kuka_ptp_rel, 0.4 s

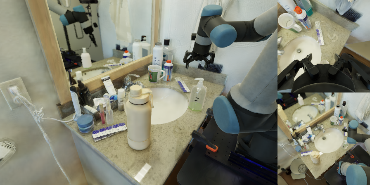R joints -228 -104 136 -138 -94 11, 352 -215 194, 13 -26 -96, -86 -50 1, 85. Camera 121 582 499, 53 -67 -51, -79 -62 0

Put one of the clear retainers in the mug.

PTP_REL {A1 -3.74, A2 8.70, A3 1.01, A4 -13.66, A5 -0.36, A6 0.26}
